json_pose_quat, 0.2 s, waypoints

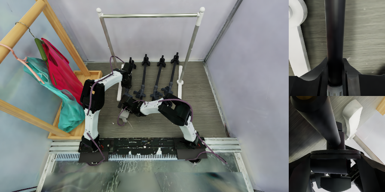R 328 105 49, 60 47 -65, 13 74 66, 74. L 440 109 30, 41 -1 -91, -9 -100 -3, 20. Camera -111 -19 849, 49 0 -87, -3 -100 -1
{"right": {"position": [0.328, 0.105, 0.049], "rotation": [0.278, 0.170, 0.891, 0.316], "gripper": 0.074}, "left": {"position": [0.440, 0.109, 0.030], "rotation": [0.005, -0.976, 0.049, -0.211], "gripper": 0.020}}

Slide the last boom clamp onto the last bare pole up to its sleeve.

{"right": {"position": [0.328, 0.104, 0.047], "rotation": [0.274, 0.172, 0.892, 0.315], "gripper": 0.086}, "left": {"position": [0.438, 0.109, 0.034], "rotation": [0.006, -0.977, 0.049, -0.207], "gripper": 0.048}}
